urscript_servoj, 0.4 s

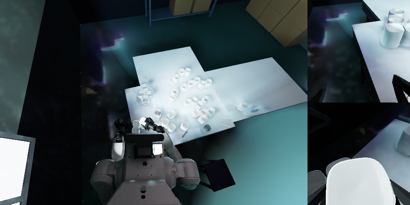R joints 15 -16 24 119 5 -30 30, 414 49 166, 52 75 -41, 82 -58 0, 73. L joints -32 5 3 -126 5 26 -1, 437 258 176, 93 2 -37, 2 -100 -2, 89. Camera 57 -33 1348, 43 -2 -90, -1 -100 1
servoj([0.2675, -0.2766, 0.4224, 2.0690, 0.0835, -0.5181, 0.5219]) # right
rq_move(49) # right
servoj([-0.5581, 0.0797, 0.0554, -2.2066, 0.0817, 0.4555, -0.0118]) # left
rq_move(3) # left

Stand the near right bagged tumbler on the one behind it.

servoj([0.2658, -0.2731, 0.4237, 2.0664, 0.0802, -0.5152, 0.5246]) # right
rq_move(70) # right
